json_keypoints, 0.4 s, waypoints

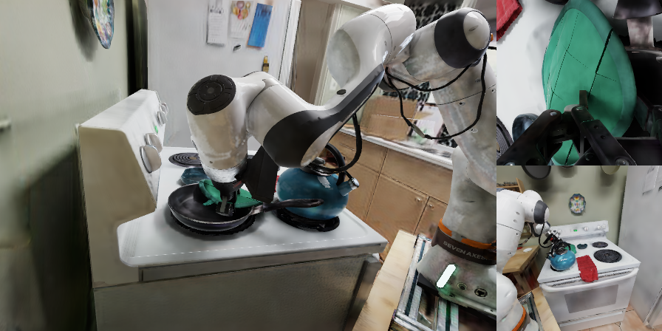R 464 397 35, 30 -56 -77, -40 66 -63, 48. Camera 104 813 320, 59 -74 -32, -75 -65 13
{"arm": {"points": [428.4, 464.1, 127.9, 477.5, 374.4, 56.5, 450.3, 419.7, 13.4]}}

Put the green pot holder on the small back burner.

{"arm": {"points": [428.7, 461.4, 125.6, 473.0, 385.8, 42.4, 462.0, 404.2, 24.5]}}
